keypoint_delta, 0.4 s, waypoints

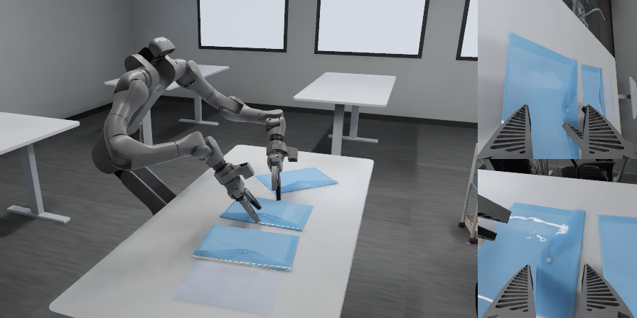R 75 811 1587, 59 80 -4, -10 2 -99, 98. L 158 771 1695, -4 68 -73, -24 -72 -66, 101. Camera 838, 0 34 94, 100 0 0

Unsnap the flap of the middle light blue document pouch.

R499510499500500505498501496 L498512500498499498501504505
